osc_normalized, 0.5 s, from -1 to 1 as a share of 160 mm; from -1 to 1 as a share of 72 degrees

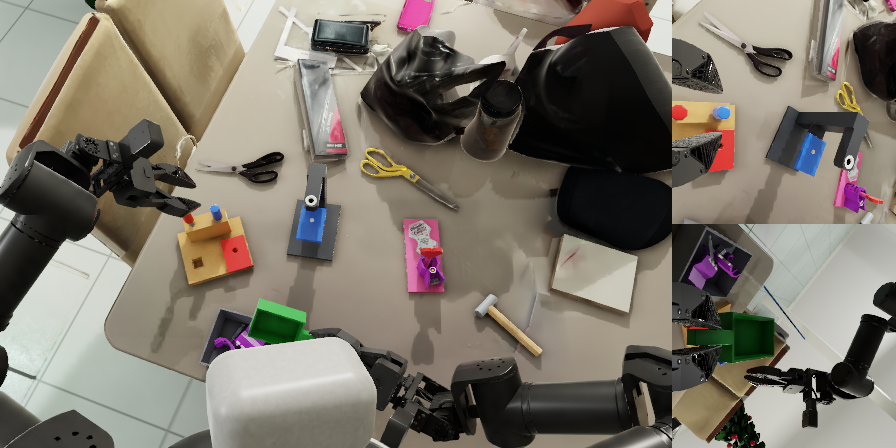R 265 -6 184, 44 90 -7, 69 -29 66, 16. L 528 247 184, 24 -56 -79, -93 -38 -1, 39. Camera 32 -48 1164, 42 2 -91, 7 -100 1

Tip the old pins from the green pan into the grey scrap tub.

[-0.115, -0.460, -0.585, 0.109, 0.484, -0.343, 1.00, 0.000, 0.000, 0.000, 0.000, 0.000, 0.000, 0.13]
